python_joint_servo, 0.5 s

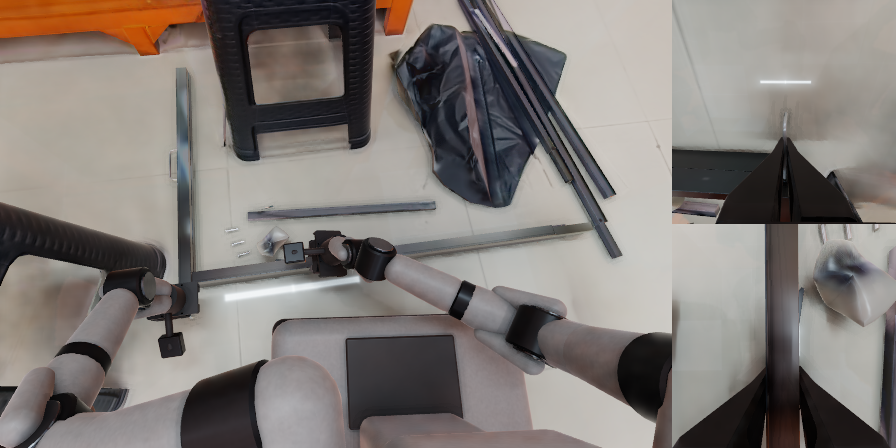R joints -10 5 -60 -80 -32 37 -48, 332 151 38, -4 44 -90, 100 9 0, 28. L joints -3 74 -33 -88 -105 -47 -1, 246 433 38, -3 -5 -100, -9 99 -5, 3. Camera 148 147 929, 30 -6 -95, -5 -100 5
right.servo_j([-0.175, 0.088, -1.054, -1.402, -0.552, 0.645, -0.829])
right.gripper.move(0.028)
left.servo_j([-0.059, 1.288, -0.574, -1.531, -1.836, -0.818, -0.015])
left.gripper.move(0.003)

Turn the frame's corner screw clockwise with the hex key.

right.servo_j([-0.174, 0.086, -1.063, -1.407, -0.550, 0.656, -0.833])
right.gripper.move(0.000)
left.servo_j([-0.109, 1.280, -0.686, -1.721, -1.606, -0.771, -0.765])
left.gripper.move(0.000)
